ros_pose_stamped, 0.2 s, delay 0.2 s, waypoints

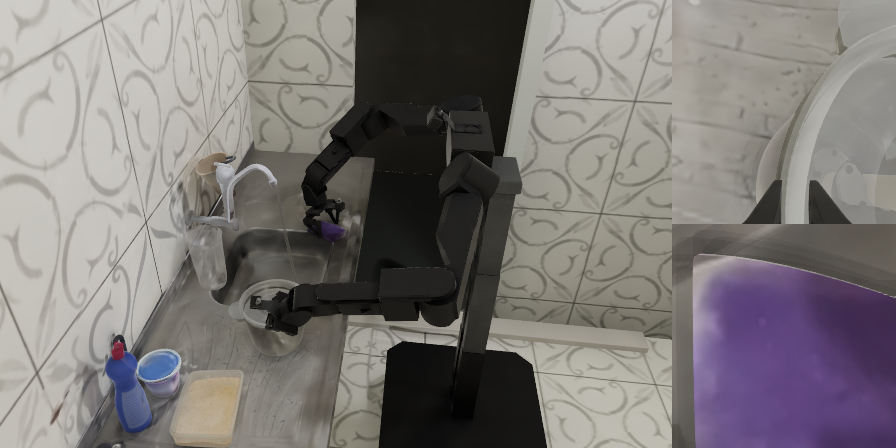R 431 -149 23, -31 13 -94, 44 90 -2, 100. L 484 488 154, 62 -23 -75, 10 -93 36, 11. Camera 161 1562 1226, 11 -82 -56, -99 -14 0
right_pose: {position: {x: 0.4309, y: -0.1492, z: 0.0225}, orientation: {x: -0.226, y: -0.959, z: -0.029, w: 0.170}}
right_gripper: {position: 0.0995}
left_pose: {position: {x: 0.4837, y: 0.4880, z: 0.1539}, orientation: {x: 0.930, y: 0.105, z: 0.313, w: 0.161}}
left_gripper: {position: 0.0105}

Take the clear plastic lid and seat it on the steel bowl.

right_pose: {position: {x: 0.4286, y: -0.1396, z: 0.0182}, orientation: {x: -0.218, y: -0.960, z: -0.036, w: 0.170}}
right_gripper: {position: 0.1000}
left_pose: {position: {x: 0.4796, y: 0.4909, z: 0.1552}, orientation: {x: 0.934, y: 0.100, z: 0.310, w: 0.143}}
left_gripper: {position: 0.0000}
